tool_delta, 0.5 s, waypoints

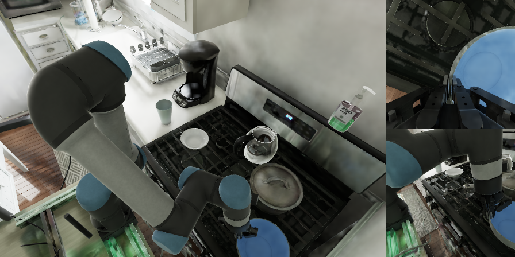R 149 776 227, 16 98 -6, 90 -17 -40, 5. Camera 886, 0 74 67, 100 0 0

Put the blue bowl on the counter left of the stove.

R501540292499500500496
